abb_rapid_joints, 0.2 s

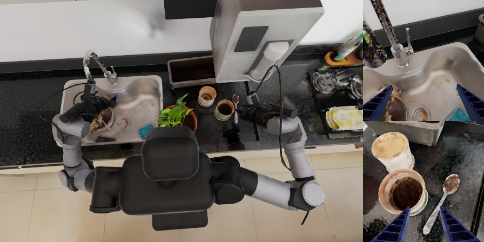R joints 38 -75 -46 -121 -104 54 -110, 344 -391 135, 62 34 -70, 42 -91 -7, 47. L joints -15 47 28 -132 59 87 83, 443 310 201, 79 -23 -56, -28 -96 -1, 103. Camera -6 -50 1058, 31 -2 -95, -7 -100 0
T_ROB_R: MoveAbsJ [37.5,-75.4,-45.8,-121.0,-103.8,54.0,-109.6], vmax, fine, tool0;
T_ROB_R: g_MoveTo 46.6;
T_ROB_L: MoveAbsJ [-14.9,47.5,28.1,-132.1,59.2,86.5,82.7], vmax, fine, tool0;
T_ROB_L: g_MoveTo 103.4;

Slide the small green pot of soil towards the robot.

T_ROB_R: MoveAbsJ [36.2,-77.5,-42.1,-120.5,-102.6,50.9,-108.6], vmax, fine, tool0;
T_ROB_R: g_MoveTo 35.3;
